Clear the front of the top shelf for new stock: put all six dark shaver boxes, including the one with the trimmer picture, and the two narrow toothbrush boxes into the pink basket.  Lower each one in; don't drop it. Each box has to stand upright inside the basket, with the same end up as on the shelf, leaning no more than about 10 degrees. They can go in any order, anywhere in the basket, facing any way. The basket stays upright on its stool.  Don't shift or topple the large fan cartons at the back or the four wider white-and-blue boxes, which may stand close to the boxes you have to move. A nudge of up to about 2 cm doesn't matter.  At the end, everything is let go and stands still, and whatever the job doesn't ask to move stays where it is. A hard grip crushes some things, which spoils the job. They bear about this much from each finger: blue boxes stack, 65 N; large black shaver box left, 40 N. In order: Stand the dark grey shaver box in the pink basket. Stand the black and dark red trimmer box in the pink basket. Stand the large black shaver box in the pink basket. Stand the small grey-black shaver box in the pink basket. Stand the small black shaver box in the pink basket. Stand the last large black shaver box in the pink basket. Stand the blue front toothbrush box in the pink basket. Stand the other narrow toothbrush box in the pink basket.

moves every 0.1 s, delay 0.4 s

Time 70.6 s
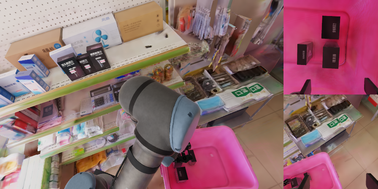C552 R609584296516587546595499470087 L519743316499600500402499481085

L488415569501479500500
L481403568501477500500
L471385571500474500500
L475405556500479500500
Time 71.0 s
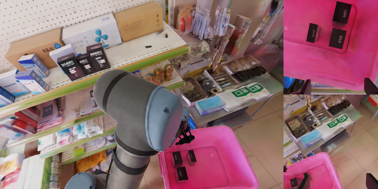C552 R609584296516587546595499470087 L521726335499600500407499464085

L466394553500477500500
L458384546500476500500
L465406534500481500500
L456392530500479500500
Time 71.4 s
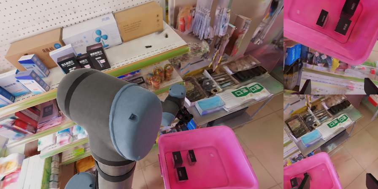C552 R609584296516587546595499470087 L517704351499600500415499447085

L448382522500477500500
L457404515500481500500
L450393507501479500500
L445387497501478500500
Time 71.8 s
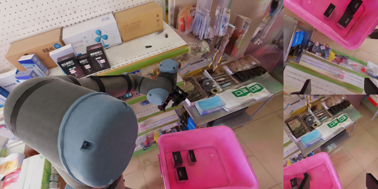C552 R609584296516587546595499470087 L508679363499600499426499432085

L455410495501482500500
L450403487500481500500
L448401477500480500500
L444396468500478500500
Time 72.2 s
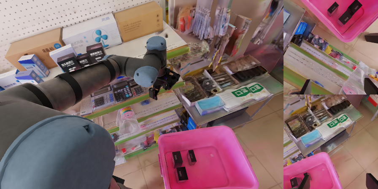C552 R609584296516587546595499470087 L497654367499600499439499421085

L444395459500478500500
L448402454500479500500
L454414452500481500500
L462428455500484500500
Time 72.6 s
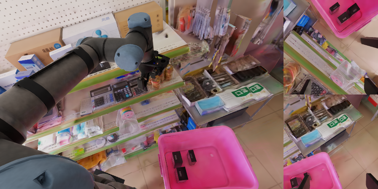C552 R609584296516587546595499470087 L485630365499600499453499412085

L471444461501487500500
L479460470501491500500
L487475481501494500500
L493485489500496500500
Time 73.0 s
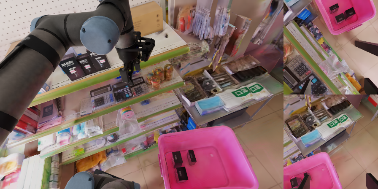C552 R609584296516587546595499470087 L472606355499600499469499405085

L496492495
L498496498
L499498499
hold
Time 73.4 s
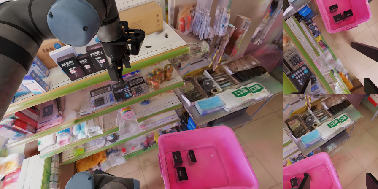C552 R609584296516587546595499470087 L466596347499600499478499403085

hold
hold
hold
hold
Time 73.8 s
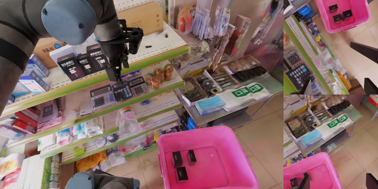C552 R609584296516587546595499470087 L466594346499600499479499402085

L494495512500497500500
L474484541500490500500
L444472579500479500500
L408463612500469500500
L418469596500472500500
L395470603500468500500
L420481573500477500500
L409483571500476500500
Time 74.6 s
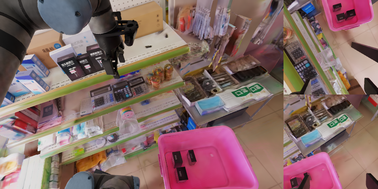C552 R609584296516587546595499470087 L460590355500600499487499401085

L419488557500480500500
L438492541500485500500
L459496526500490500500
L477499514500494500500
